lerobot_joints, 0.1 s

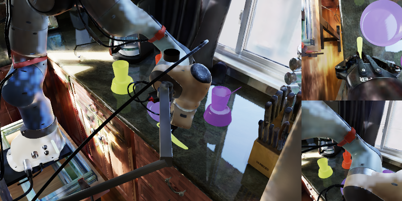R joints -31 16 -15 -124 22 123 32, 375 -319 30, 0 35 -94, 100 -6 -2, 16. Camera -147 -859 746, 50 62 -60, 78 -62 0
{"j1.pos": -31.5, "j2.pos": 15.6, "j3.pos": -15.2, "j4.pos": -124.1, "j5.pos": 22.4, "j6.pos": 122.5, "j7.pos": 31.5, "grip.pos": 18}

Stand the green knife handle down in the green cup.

{"j1.pos": -31.1, "j2.pos": 12.1, "j3.pos": -15.9, "j4.pos": -123.8, "j5.pos": 20.6, "j6.pos": 119.7, "j7.pos": 33.7, "grip.pos": 0}
